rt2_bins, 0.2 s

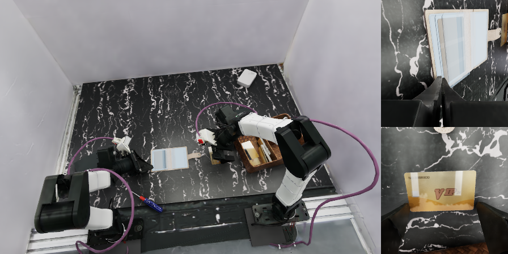R 270 -122 21, -2 46 -89, 100 4 0, 90. L 241 180 17, 49 -68 -54, -9 -66 75, 0. Camera -143 26 891, 54 -4 -84, -10 -99 -2

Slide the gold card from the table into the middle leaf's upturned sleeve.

0 127 128 125 128 128 128 0 128 128 128 128 128 128 255
